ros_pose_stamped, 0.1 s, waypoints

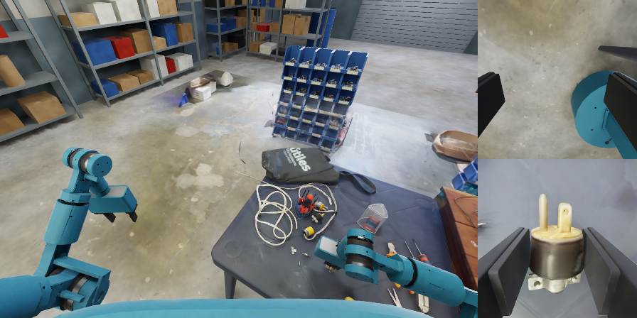R 370 -330 58, 19 -12 -97, -48 -88 2, 34. L 478 415 181, 5 -2 -100, 0 -100 2, 72. Base. Camera 59 2 823, 75 0 -66, 0 -100 0
right_pose: {position: {x: 0.3703, y: -0.3304, z: 0.0576}, orientation: {x: 0.963, y: -0.242, z: 0.108, w: 0.037}}
right_gripper: {position: 0.0344}
left_pose: {position: {x: 0.4776, y: 0.4149, z: 0.1806}, orientation: {x: 1.000, y: 0.001, z: 0.025, w: 0.010}}
left_gripper: {position: 0.0720}
base: {forward: 0.0000, left: 0.0000, turn_left: 0.000}

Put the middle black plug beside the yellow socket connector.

right_pose: {position: {x: 0.3019, y: -0.3005, z: 0.0382}, orientation: {x: 0.957, y: -0.269, z: 0.103, w: 0.034}}
right_gripper: {position: 0.0000}
left_pose: {position: {x: 0.4776, y: 0.4148, z: 0.1809}, orientation: {x: 1.000, y: 0.002, z: 0.023, w: 0.009}}
base: {forward: -0.0001, left: 0.0001, turn_left: 0.000}
